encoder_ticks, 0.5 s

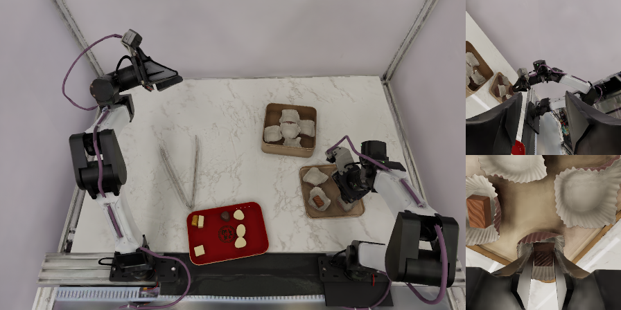R joints -8 73 38 -39 -13 -41, 222 -314 42, 30 20 -93, 59 -81 1, 24. L joints 8 119 88 83 78 -113, 443 194 353, 26 -95 18, -50 3 87, 51. Camera -160 11 969, 49 3 -87, 1 -100 -3
1962,2879,2482,1605,1898,1581,24,2137,3405,3053,2998,2935,757,51

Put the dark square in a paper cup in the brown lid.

1962,2891,2466,1612,1901,1580,18,2137,3405,3053,2998,2935,757,52
